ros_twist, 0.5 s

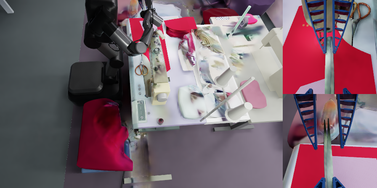R 308 140 276, -11 88 -47, 99 12 0, 7. L 301 206 275, 11 -84 -53, -99 -13 0, 28. Camera 163 -1063 1175, 5 44 -90, 100 -8 1

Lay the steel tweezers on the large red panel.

right_twist: {linear: {x: 0.001, y: 0.000, z: 0.001}, angular: {x: 0.00, y: 0.00, z: 0.00}}
right_gripper: {position: 0.000}
left_twist: {linear: {x: 0.000, y: -0.001, z: -0.001}, angular: {x: 0.00, y: 0.00, z: 0.01}}
left_gripper: {position: 0.000}
